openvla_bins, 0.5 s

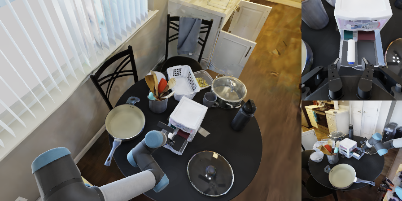R 87 221 1154, 26 17 95, 85 42 -31, 52. Camera 1231, 0 -59 -81

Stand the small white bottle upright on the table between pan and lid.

137 123 145 130 127 129 129
